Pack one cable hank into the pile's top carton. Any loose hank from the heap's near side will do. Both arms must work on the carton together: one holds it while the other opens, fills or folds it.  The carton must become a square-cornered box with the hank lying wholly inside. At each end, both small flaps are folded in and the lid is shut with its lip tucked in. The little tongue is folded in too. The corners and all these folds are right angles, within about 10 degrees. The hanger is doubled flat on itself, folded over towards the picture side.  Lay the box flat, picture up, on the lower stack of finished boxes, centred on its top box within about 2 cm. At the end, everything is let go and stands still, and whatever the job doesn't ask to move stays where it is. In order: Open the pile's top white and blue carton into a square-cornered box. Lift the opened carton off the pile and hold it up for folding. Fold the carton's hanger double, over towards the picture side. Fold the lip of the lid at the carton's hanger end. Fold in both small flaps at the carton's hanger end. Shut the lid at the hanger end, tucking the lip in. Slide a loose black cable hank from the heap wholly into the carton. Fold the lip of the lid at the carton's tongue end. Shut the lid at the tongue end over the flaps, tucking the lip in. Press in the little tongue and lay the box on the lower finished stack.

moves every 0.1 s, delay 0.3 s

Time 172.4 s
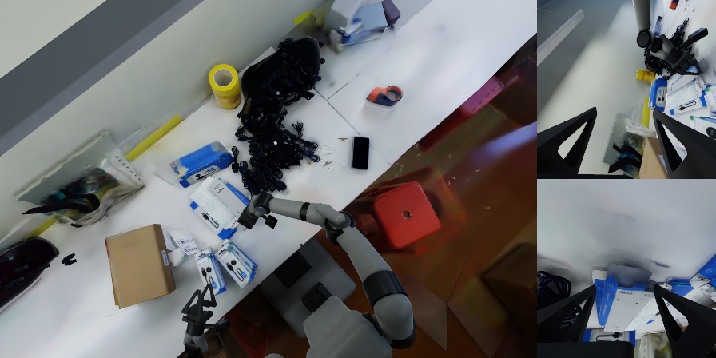C581 R482817263475597497452485413089e558720248 L450748201520494598521598502084e501756102

R495499500502514499500
R498501500502512499500
R499501500501509499500
R501503500500506499500
R501502500500505499500
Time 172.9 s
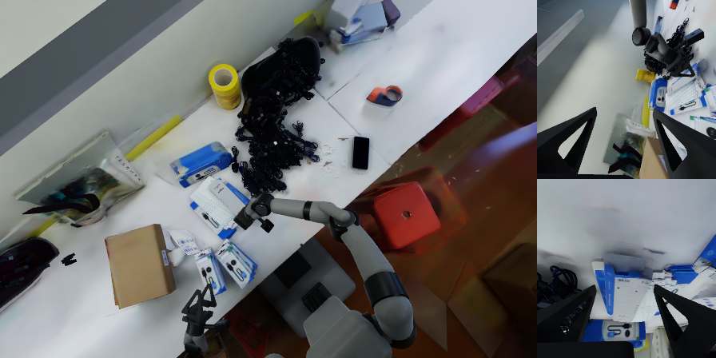C581 R480813264478597505437490423089e561718250 L450748201520494598521598502084e501756102

R500501500500503500500
hold
hold
hold
hold
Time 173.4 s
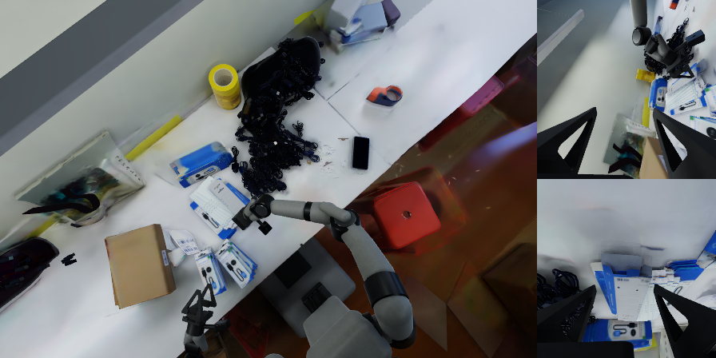C581 R480813264480598508432492427089e562719250 L450748201520494598521598502084e501756102

hold
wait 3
R499507498498501500500
R498512496495502500500
R498515495495501500500
R497513494497499500500
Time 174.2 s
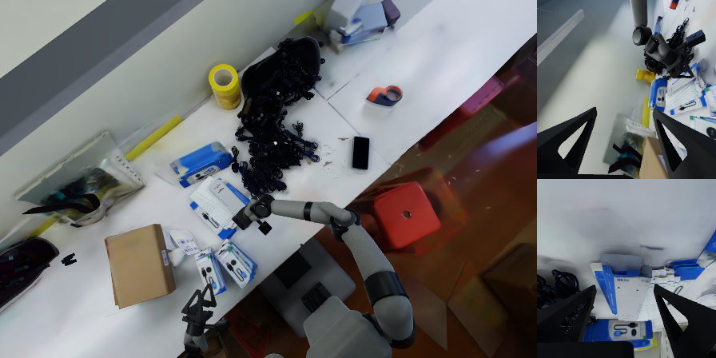C581 R480814264479598507431491428089e561719250 L450748201520494598521598502084e501756102

R497509495
R498505496
R499502498
R499501498
R500501498500498500480
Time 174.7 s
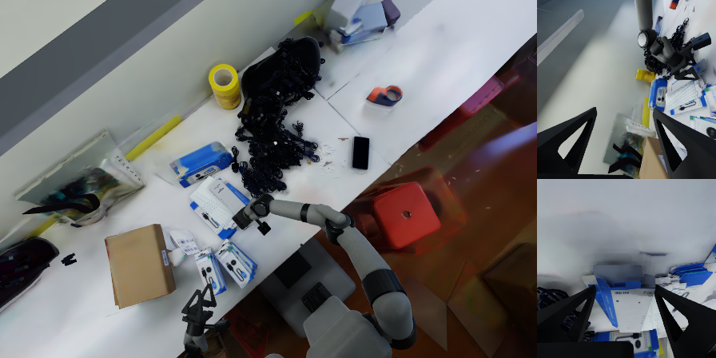C581 R479819263479598503429486431089e558723248 L450748201520494598521598502084e501756102

R500501497500498500480
R500501497500499499490
R503504497
R501503496
R501502497
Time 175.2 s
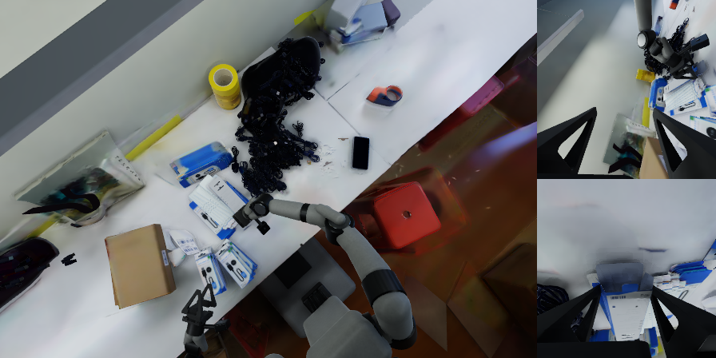C581 R479819264478597503429486431072e558722248 L450748201520494598521598502084e501756102

hold
hold
hold
R502498502
R503496503
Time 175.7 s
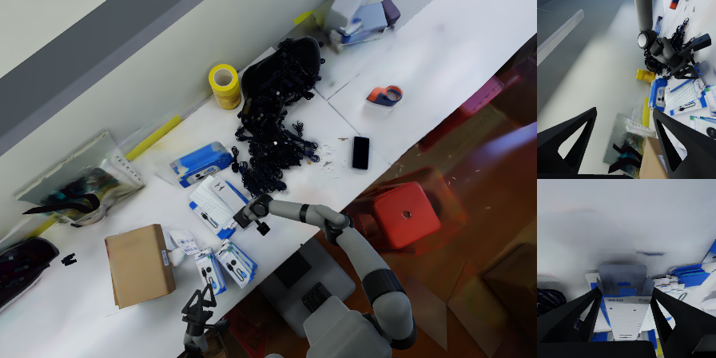C581 R478819262478598502429486431069e558723247 L450748201520494598521598502084e501756102

R502495502
R502496503
R501496502
R500495502
R500496502
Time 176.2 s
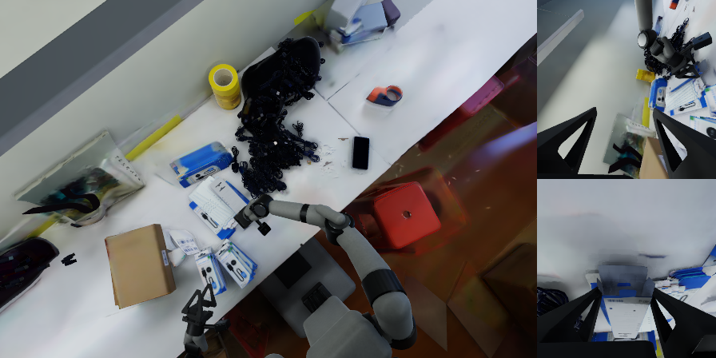C581 R480820262480598503430487430069e558723247 L450748201520494598521598502084e501756102

R499497502
R499498502
R499498502
R499498501
R499498501
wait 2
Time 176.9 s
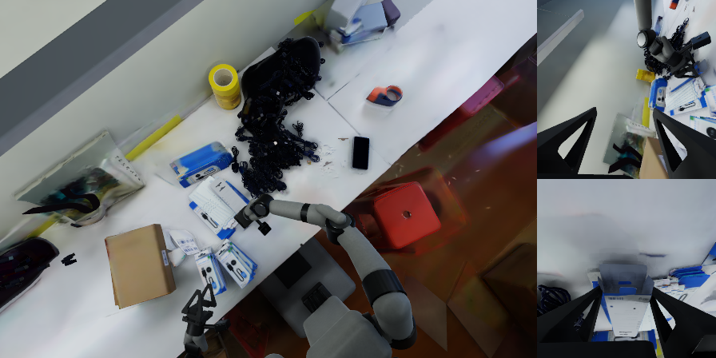C581 R480819263480598503430487430069e559722248 L450748201520494598521598502084e501756102

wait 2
R500500500500500500493
R500500500500500501493
R500500500500500501488
R500500500500500500491
R499500500500500500493
